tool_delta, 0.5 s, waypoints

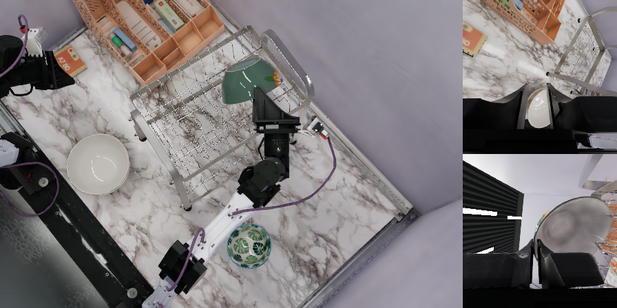R 64 1122 430, -1 -33 94, -8 94 33, 5. L -457 1351 563, 60 65 46, 80 -54 -28, 35. Camera 1592, 0 97 25, 100 0 0

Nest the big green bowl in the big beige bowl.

R464432495499508496495 L501500500501500501501
